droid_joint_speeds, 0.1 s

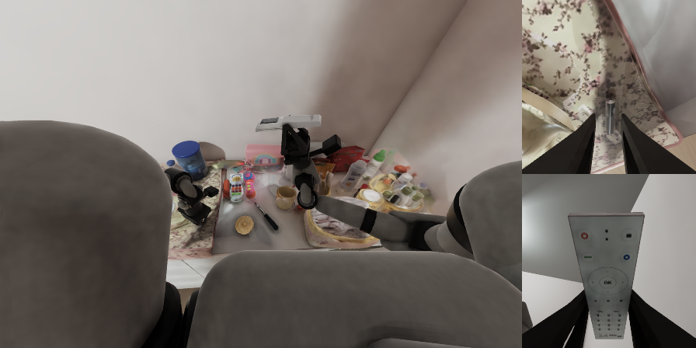R joints -19 35 -57 -108 74 -67 -55, 419 -8 417, 5 43 90, 97 -25 7, 37. L joints -46 68 -73 -106 72 54 9, 350 292 43, 1 0 -100, -49 -87 0, 24. Torso joints 704. Base. Camera 65 60 604, 70 0 -72, 0 -100 1

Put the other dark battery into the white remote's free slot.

[0.00, 0.00, 0.00, 0.00, 0.00, 0.00, 0.00, 1.00, 0.08, -0.08, 0.00, 0.12, -0.09, -0.07, 0.00, 0.71, 0.000, 0.000, 0.000, 0.00]
